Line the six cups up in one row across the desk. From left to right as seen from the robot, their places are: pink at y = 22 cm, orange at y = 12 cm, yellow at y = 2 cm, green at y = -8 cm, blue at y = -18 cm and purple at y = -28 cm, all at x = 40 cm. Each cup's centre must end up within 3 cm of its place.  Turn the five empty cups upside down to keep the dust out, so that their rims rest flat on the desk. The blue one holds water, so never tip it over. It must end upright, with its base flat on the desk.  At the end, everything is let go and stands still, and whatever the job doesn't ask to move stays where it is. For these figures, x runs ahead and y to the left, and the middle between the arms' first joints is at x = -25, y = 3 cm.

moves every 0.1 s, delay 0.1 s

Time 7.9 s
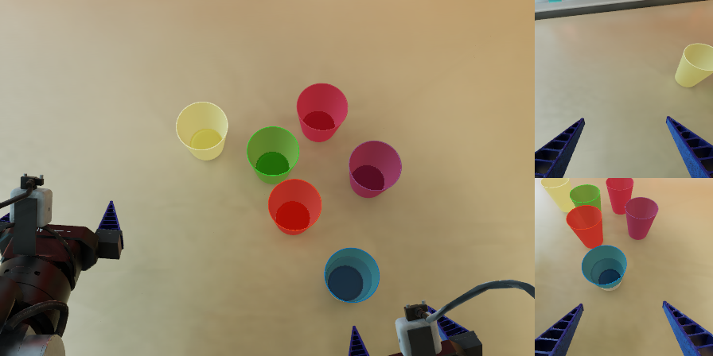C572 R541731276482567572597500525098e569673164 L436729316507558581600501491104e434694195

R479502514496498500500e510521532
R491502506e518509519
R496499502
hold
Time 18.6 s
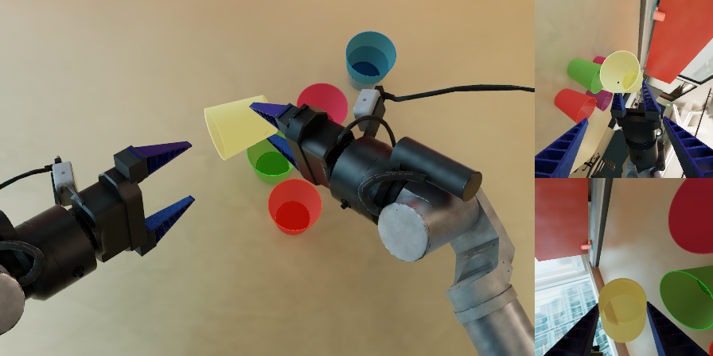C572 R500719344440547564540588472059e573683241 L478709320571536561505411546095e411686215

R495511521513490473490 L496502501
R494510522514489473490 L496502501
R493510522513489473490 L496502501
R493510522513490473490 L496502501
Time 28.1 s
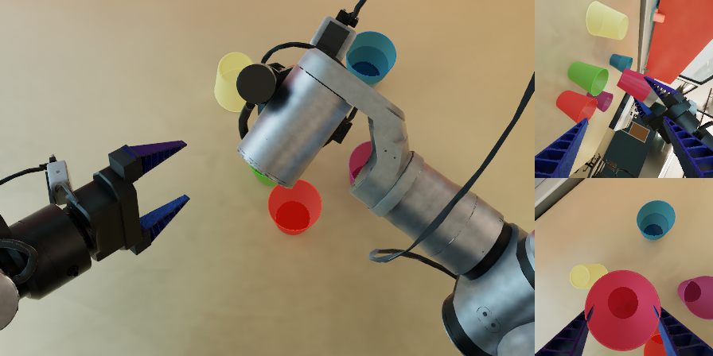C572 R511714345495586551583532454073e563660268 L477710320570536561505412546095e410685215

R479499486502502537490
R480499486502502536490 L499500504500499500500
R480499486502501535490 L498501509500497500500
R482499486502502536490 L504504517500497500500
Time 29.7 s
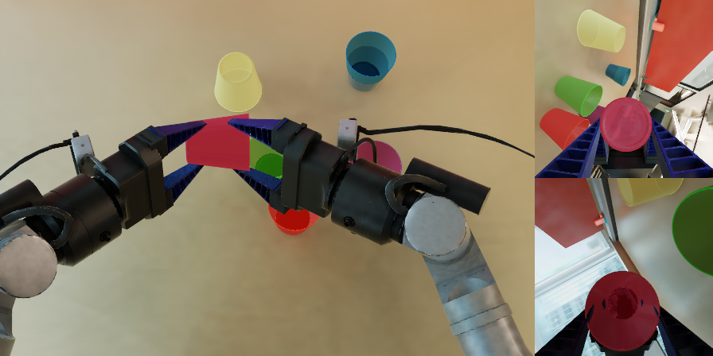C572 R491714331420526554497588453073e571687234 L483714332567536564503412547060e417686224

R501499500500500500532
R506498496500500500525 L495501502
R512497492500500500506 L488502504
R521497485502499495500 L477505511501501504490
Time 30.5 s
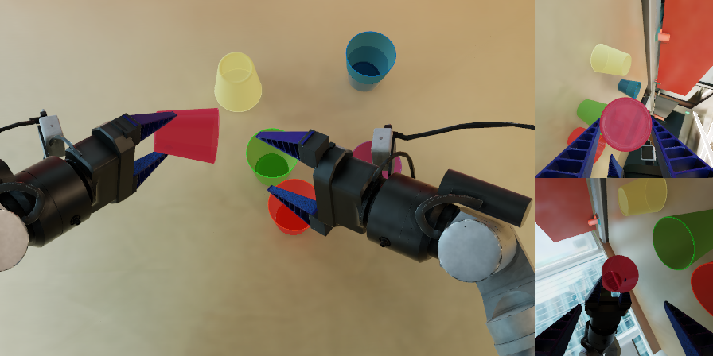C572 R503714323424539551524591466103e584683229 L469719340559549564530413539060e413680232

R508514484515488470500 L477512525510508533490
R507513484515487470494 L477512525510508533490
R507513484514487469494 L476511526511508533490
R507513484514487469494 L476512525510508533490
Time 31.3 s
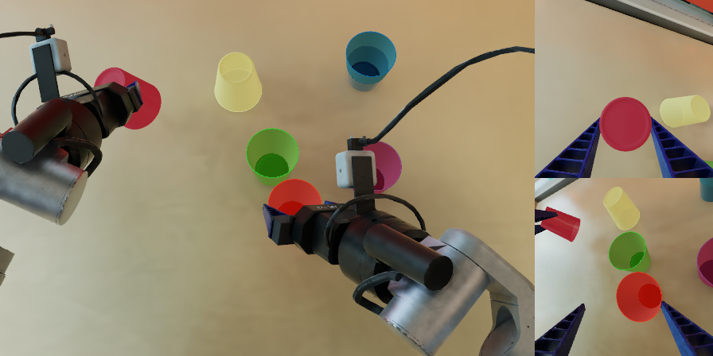C572 R513727312460571558591534522096e591679231 L447730360510568573597478507060e418671249

R504512485513488473500 L484519519507506524490
R502509488509491481500 L489521511504503514490
R500507490505494488500 L495520505501501505490
R500503496503497494500 L497513503
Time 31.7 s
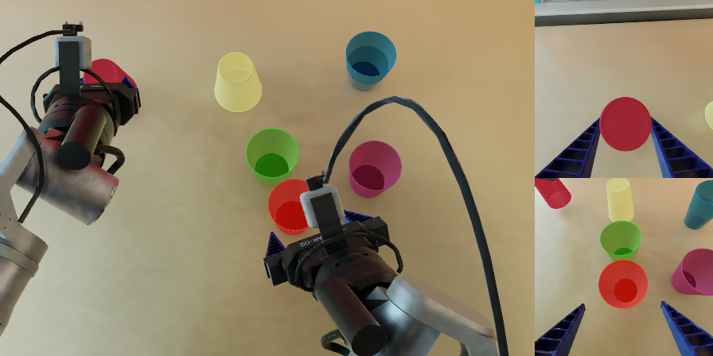C572 R516730308474572565593502536096e589680231 L442739366500564577600499501060e424671252

R498501497 L498507502
L499502502500500501515
L499500501500500501515
L499499501500500501512
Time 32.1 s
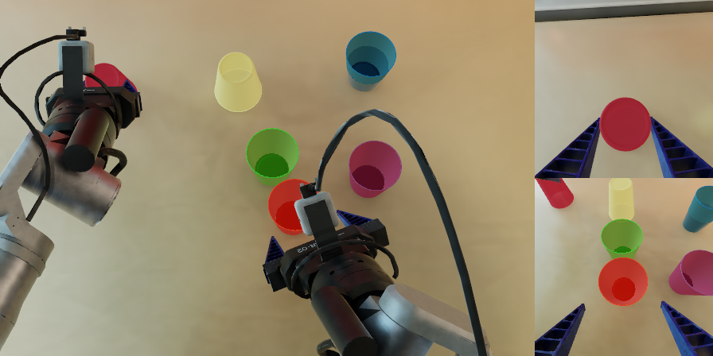C572 R515731307474571565593501537096e589680231 L442741366500564576600500501066e426671253

hold
hold
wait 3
R498506505 L500495495
R496512511 L500489490
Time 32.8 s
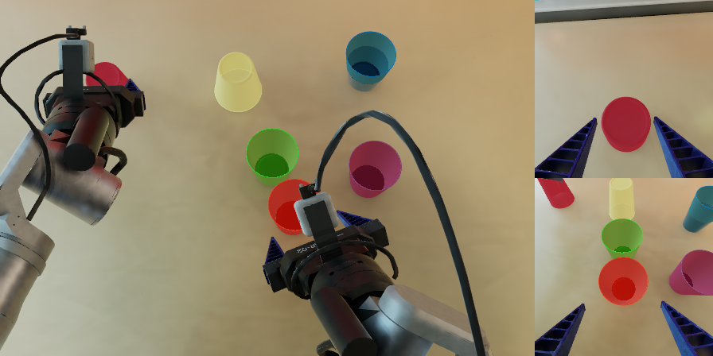C572 R515731307474571565593501537096e588680232 L442740366499565576600501501073e425671253

R494518517 L502480481500499496500
R493522521 L505473473499498493500
R495519518 L512476473497497486500
R497514513 L518482477496496481500
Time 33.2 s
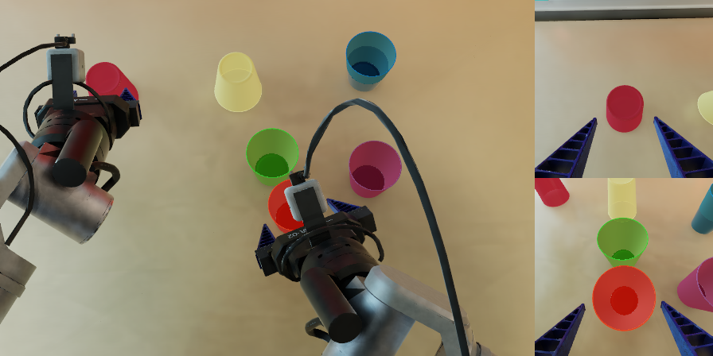C572 R512739315474571565593501537096e584682234 L445731356504566575599490504073e416673245

R498508507500500500460 L516486480495495479500
R498503503500500500460 L517489481495495478505
R498500501500500500460 L516489482495495479509
R499499500500500500460 L516490481494495479507
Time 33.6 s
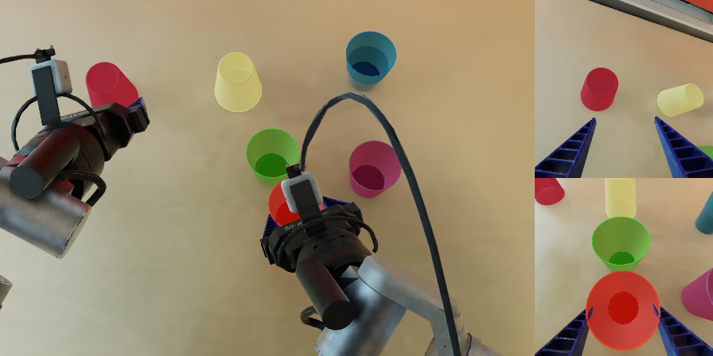C572 R512741316474571565593500537073e582682236 L453726348520567571591460513079e412675239

R499492500500500500460 L515489482494494478507
R499484501500500500460 L516489482494494478505e500511483
R498467504498502505490 L516489482494494478507e502512482
R497454505496504509490 L517489482494494478505
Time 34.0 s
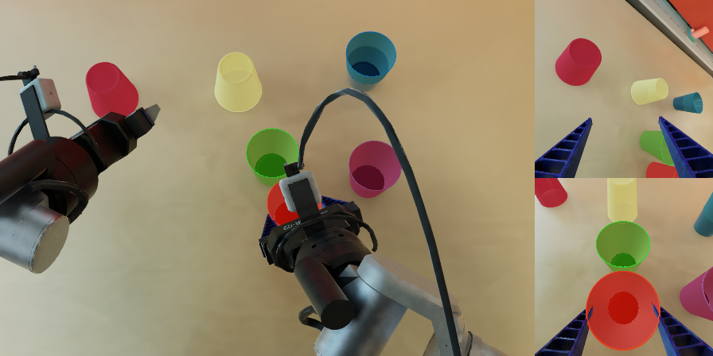C572 R511736316473573563593503536073e583681237 L460721341535564568572435524087e411679233

R492450511494509518490e501496507 L516489482495494479507
R489453513491512525490e498499504 L517489481495495478505
R490468514489514529490 L517489481494495478500
R490482515488514530490 L516489482494494478500
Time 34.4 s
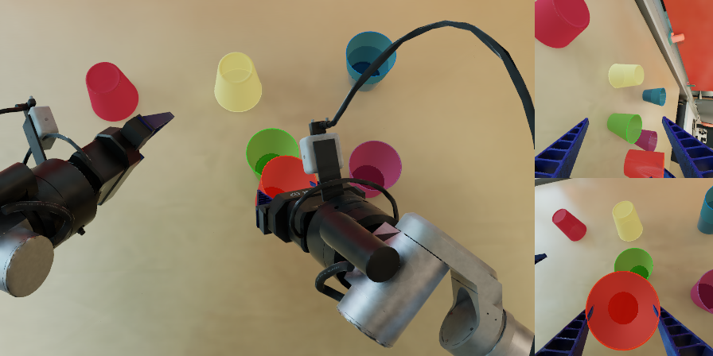C572 R507718320458570558590538519073e583680239 L467717333549556567546418534093e412683225

R491494514487514530490 L517488482494494478500
R491496515487515530490 L516489482494494478500
R491498513486515530490 L516489484495495479500
R491498514486514530490 L516491485495495480500
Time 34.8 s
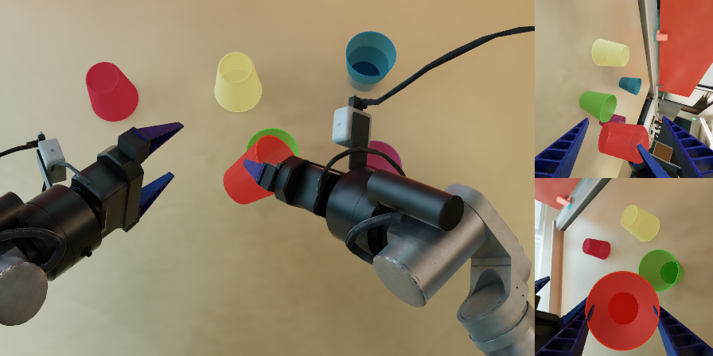C572 R501715324440559554565575491073e580683235 L475712327560543568515411543093e416687218

R492499514487514529490 L519497496496496485500e518509491
R492499514487515529490e479512489 L522503507497497490500
R491499512486514529490 L519506513498499495500
R492498512487513528490 L515507514
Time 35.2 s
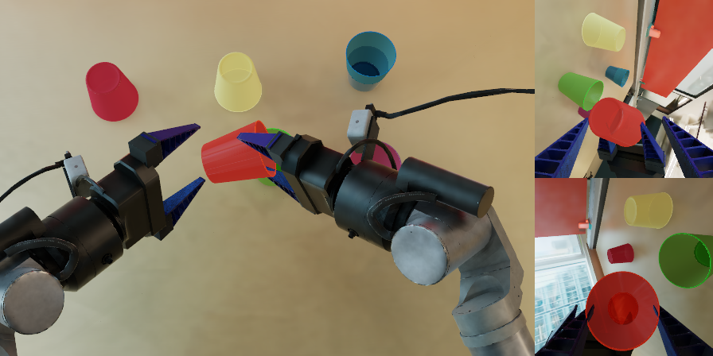C572 R496714329430544556529590467073e574687232 L483712327563536569500412547093e422690216

R495499509491510520490 L509504510
R497501506494506512490 L506502505
R499500504497503506490e507498502 L503501503500500500460e492496505
R501500502e512496503 L502501502500500500460e490496504
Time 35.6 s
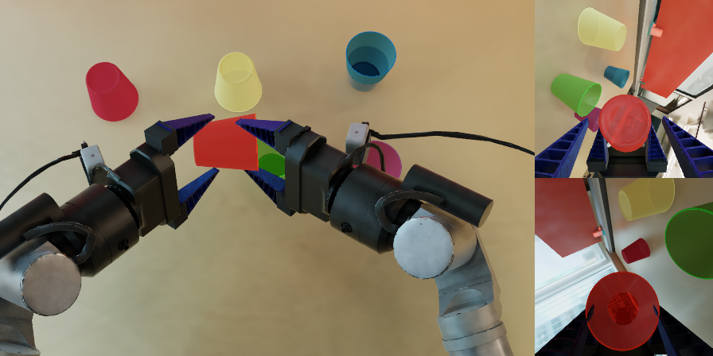C572 R494714332427533560501589453073e568689229 L486714331563536569499412547087e424690220

L500500500500500500460
L501500499500500499460
R499498500 L500500500500500499460
R499498500 L500500500500500499460
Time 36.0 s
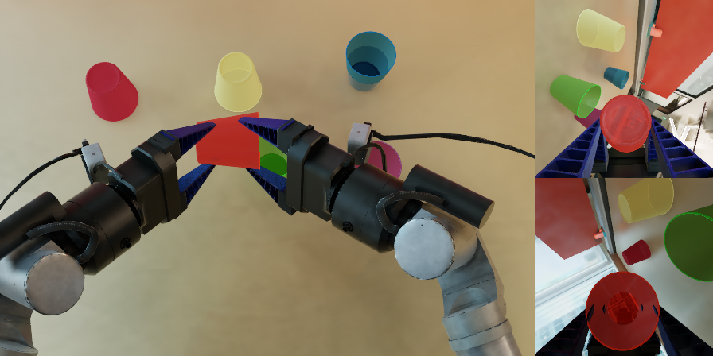C572 R495714332427533560501588453073e571689230 L486714332563536569500411547060e422689221

R499498500 L500499500500500500460
L500499500
hold
hold
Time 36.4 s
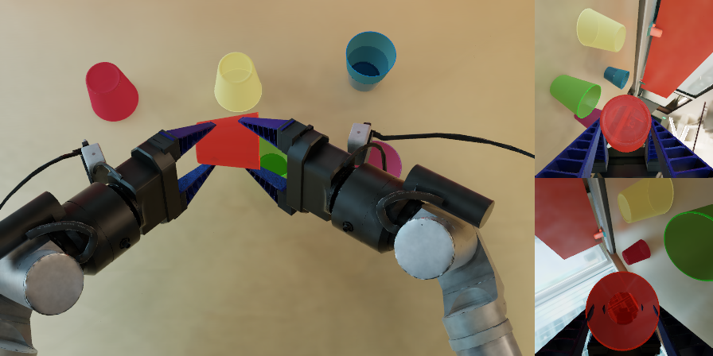C572 R494714332427533560501588453073e571689230 L486714332563536569500412547060e422689221

hold
R499499500500500500531
R500499500500500500531
R506498495501500499524 L494502502
R512498491501500499506 L488503504
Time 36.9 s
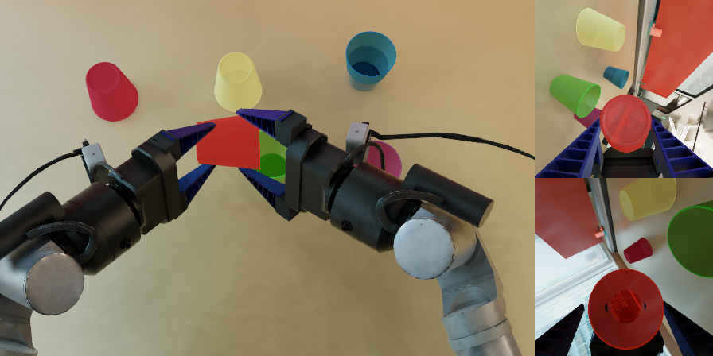C572 R494713332427532560500588453100e572688230 L486714331563536569500412547060e422689221

R524498485501499495500e524495487 L479506511501500504490
R532497481502498490500e532492485 L475507516503502508490
R532505484505495480500 L481509519506505517490
R531511490508492473500 L488511521508508524490
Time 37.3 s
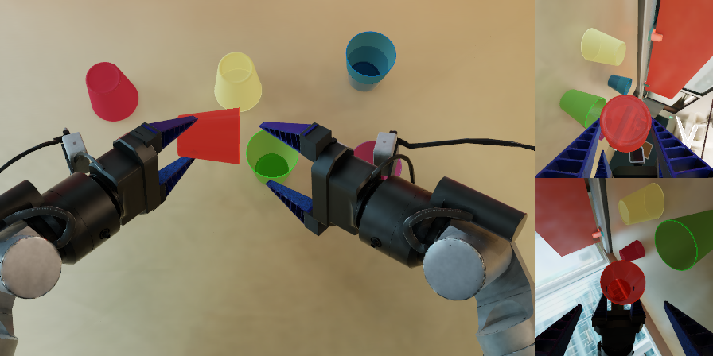C572 R506712325430541559516589457103e582685226 L477718337560542568514411543060e418686227

R530514494509491470500 L494510522509510527490
R529515495509491469500 L493511523510509528490
R528515495508491469494 L494511522510510528490
R529515496508491469494 L493512522510510529490
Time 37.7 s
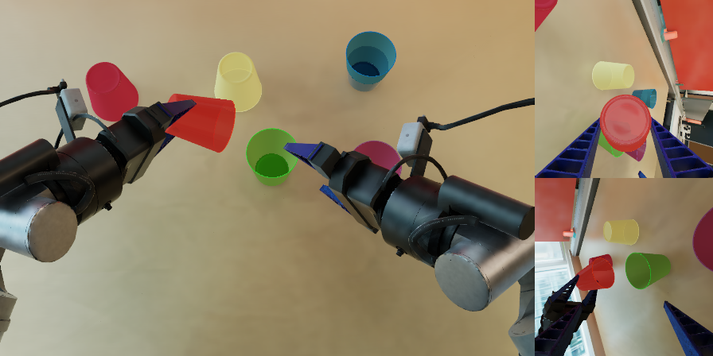C572 R518719323446561558559577475101e591680228 L475722345550556566555420526060e418680238

R528514496509491469494 L493511523510509529490
R529515495509490468500 L494511522510509529490
R528515494509490468500 L494510522510510528490
R529515495509491469500 L494511522509510528490
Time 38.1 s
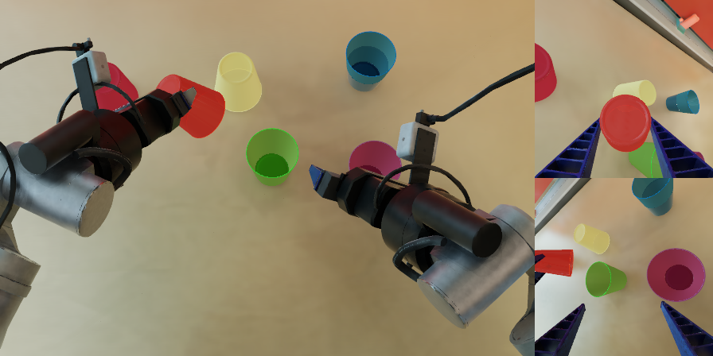C572 R531725322469572562590543495095e594677231 L471727355533564569586450506060e422674247

R527515495508491470500 L493511523510509529490
R527514496507492471500 L494511523510509528490
R518510496505494479500 L495515519508508524490
R512506497503496487500e497504495 L494518517507507521490
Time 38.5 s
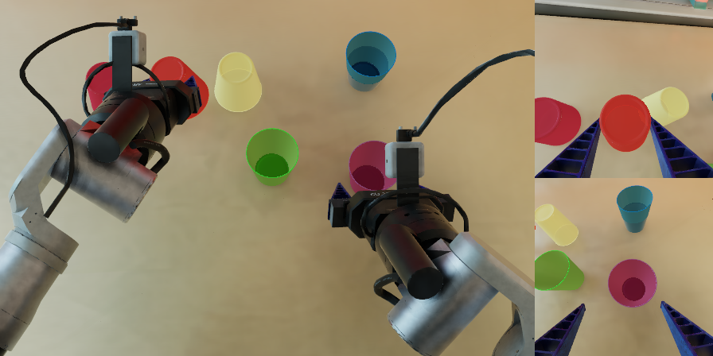C572 R540730321488573568599509507095e595676231 L469731363518565574598484491060e429671254

R507503499502498494500e498503496 L495520511504504512490
R504502499 L497519506501501505490
R503500501 L496514503
R503500501 L498508501
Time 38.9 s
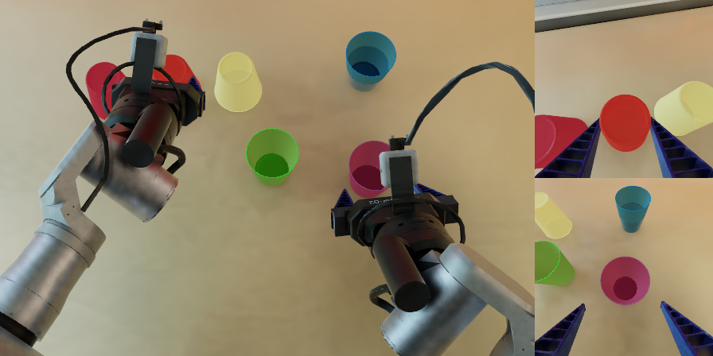C572 R542731320492572569599501511095e594677230 L468739367512564576599499485060e436669257

R503500500 L497503501500500501515
R503500500 L499501501500500501515
R502500500 L498495496500500500512
L498490491
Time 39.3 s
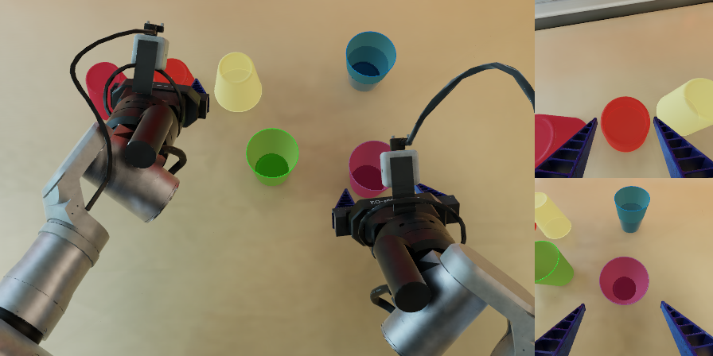C572 R542731320492572569599501510095e594677230 L468740367511564576599500485073e436670257

L495482481500500501515
L495474473501500500515
L497480478501500499514
L499489485501501500507
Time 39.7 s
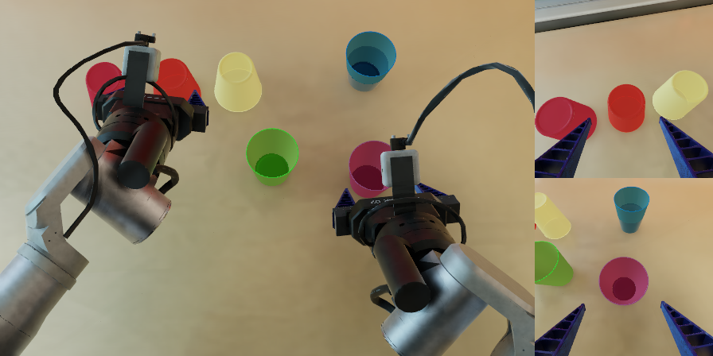C572 R542731320492572569599501510095e594677230 L466732358511564576599500486090e426673251

L499496494
L498500499
L498500500
L498500500
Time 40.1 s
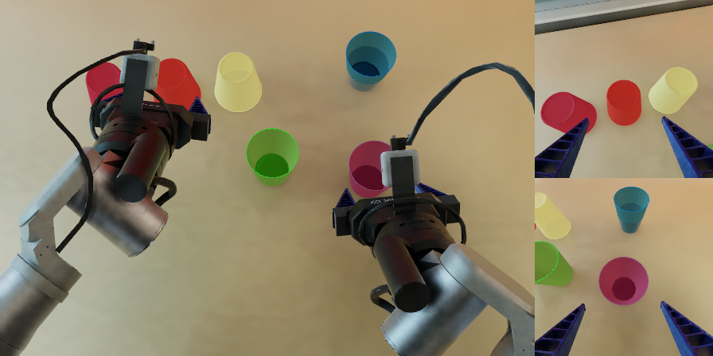C572 R542731320492572569599501510095e594677230 L466731356511564576599500485093e424674249

L498500500
L498500500
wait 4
R500506506
R500511511
R499517518
R498522522
R499519519
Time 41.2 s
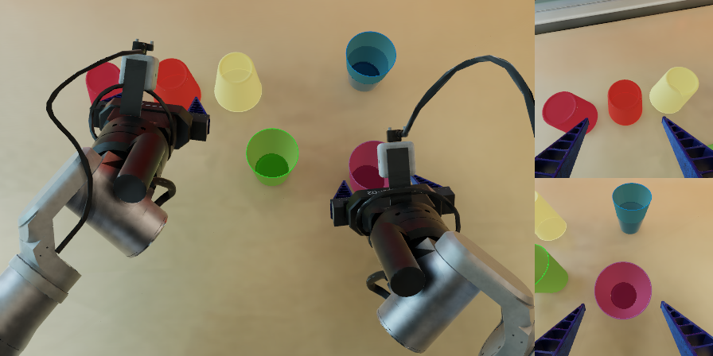C572 R542736326492572569599501510095e592678232 L466731356511564576599500485093e423674249

R499514514
R499507508500500500460
R499503503500500500460
R499500501500500500460
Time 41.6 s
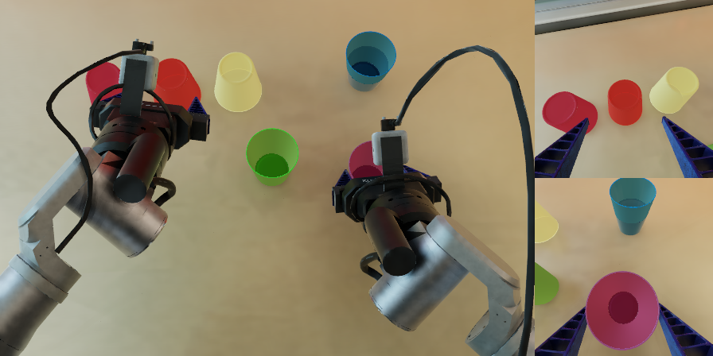C572 R542741331493572569600501510073e589679235 L466731356511564576599500485093e423674249

R499499501500500500460
R498493499500499500460
R497486498500499500460
R492480488500498500490
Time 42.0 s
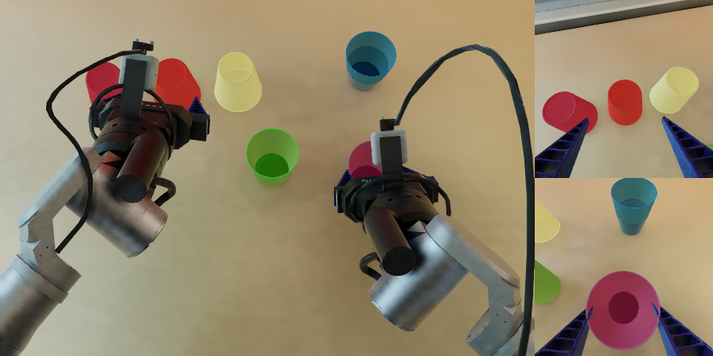C572 R541739330492572569599500510073e589678234 L466731356511564576599500485093e423674249

R487476479501496500490
R484491475501496501490
R485506475500496500490
R489515483499497500490
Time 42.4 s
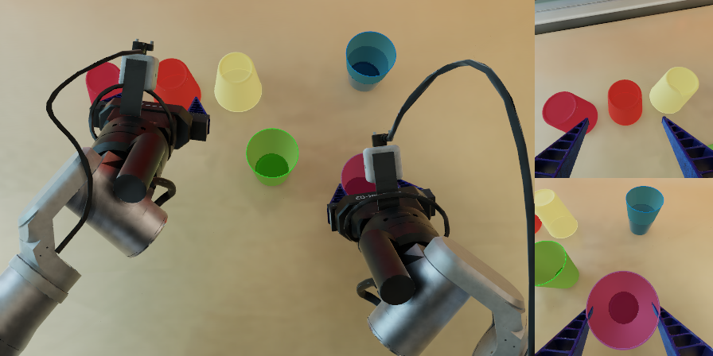C572 R537734322490571569599500515073e591678232 L466731356511564576599500485093e423674249

R494517494
R499513499e494506493 L507500495499502500500
R500509500 L515500489499505500500
R501503502500500500516 L533501475499511500500
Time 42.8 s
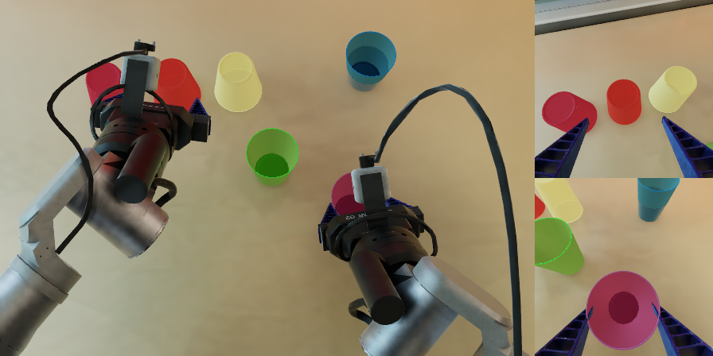C572 R535740318488572568599500517073e590680228 L467730355512564576599501483093e423675248

R501501501500500500516 L545503465499516500500
R501494497500500500513 L553502459499518499500
R502489492 L553501459499518500500
R507471483499502504500 L554502457499519500500
